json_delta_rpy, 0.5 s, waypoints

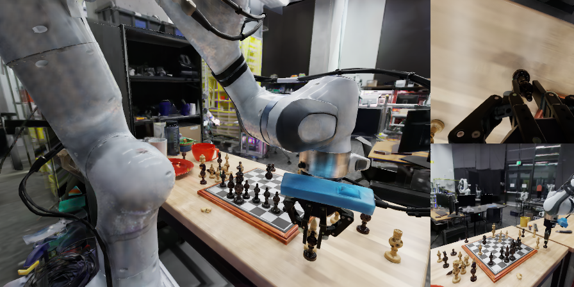R 313 -228 69, 1 1 -100, -30 95 0, 20. Camera -109 -381 387, 65 72 -24, 75 -67 0

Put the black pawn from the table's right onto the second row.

{"arm": {"position": {"x": 54.1, "y": 186.9, "z": 106.1}, "rotation": {"roll": -0.5, "pitch": 0.7, "yaw": 25.5}, "grip": 0.00}}
